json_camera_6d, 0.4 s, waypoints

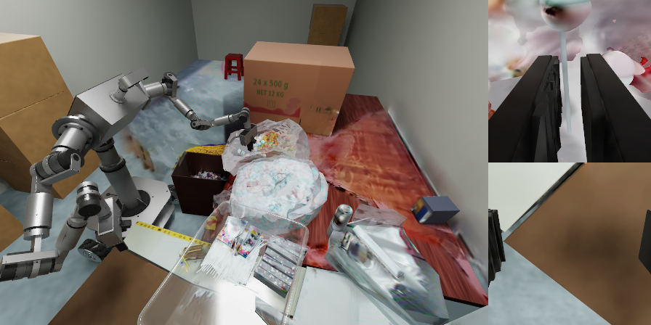R -469 293 827, -5 72 69, 42 64 -65, 72. L 45 -99 1510, 12 71 69, -58 62 -54, 10. Camera 968, 1 -76 -65
{"right": {"position": [-0.469, 0.293, 0.827], "rotation": [0.909, -0.254, 0.331, 0.415, 0.640, -0.646], "gripper": 0.072}, "left": {"position": [0.045, -0.099, 1.510], "rotation": [0.808, 0.334, -0.486, -0.577, 0.616, -0.536], "gripper": 0.010}}

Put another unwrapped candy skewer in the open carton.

{"right": {"position": [-0.469, 0.293, 0.827], "rotation": [0.909, -0.255, 0.331, 0.415, 0.640, -0.647], "gripper": 0.072}, "left": {"position": [0.063, -0.109, 1.487], "rotation": [0.799, 0.302, -0.520, -0.584, 0.597, -0.550], "gripper": 0.022}}
